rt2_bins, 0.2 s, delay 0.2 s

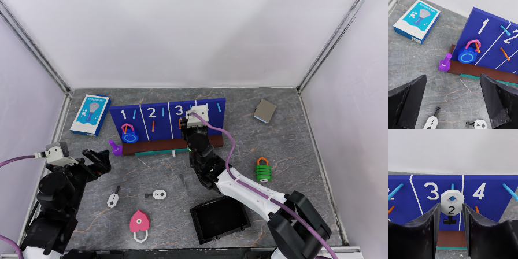R 449 -29 218, 99 11 -8, 11 -99 0, 35. L 310 285 217, 95 8 -29, 17 -93 32, 85. Camera 56 -23 877, 47 -2 -88, -2 -100 1

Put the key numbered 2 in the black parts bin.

0 114 126 107 129 155 132 255 128 128 128 128 128 128 2
